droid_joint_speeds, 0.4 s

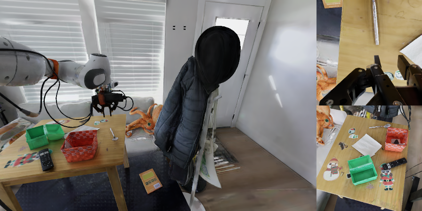R joints -8 17 -4 -90 11 117 -42, 688 -112 124, 20 12 -97, -44 90 2, 33. Camera 15 -434 478, 92 2 -39, 3 -100 1

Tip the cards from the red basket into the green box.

[-0.09, -0.44, -0.02, -0.59, 0.23, 0.28, -0.17, 0.62]
